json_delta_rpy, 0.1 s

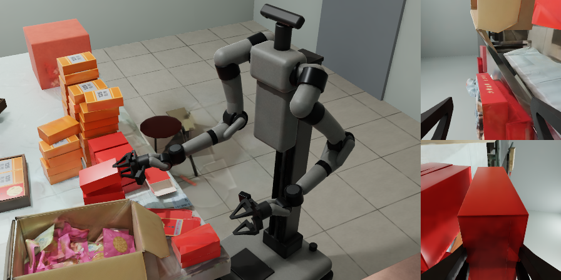R 583 -314 202, 84 -49 -23, 21 -10 97, 41. L 437 212 206, 95 -24 -17, -17 4 -98, 78. Base. Camera 1268 1067 1369, -53 -63 -56, -76 65 0

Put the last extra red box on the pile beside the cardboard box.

{"right": {"position": {"x": 0.6, "y": -2.4, "z": -3.3}, "rotation": {"roll": -0.2, "pitch": -0.3, "yaw": -0.2}, "grip": 0.00}}
